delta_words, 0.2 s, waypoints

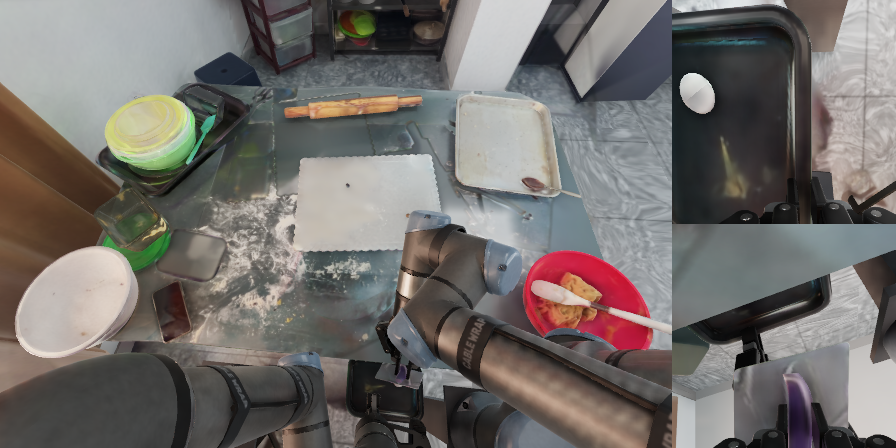R 105 671 20, -13 64 -76, 92 -21 -33, 19. L 42 818 -74, 2 98 17, -9 17 -98, 12. Camera 773, -4 88 47, 100 5 0

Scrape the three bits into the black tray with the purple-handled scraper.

R up 5 away 1 tipaway 0 close 19 L right 1 away 1 tipaway 0 close 12
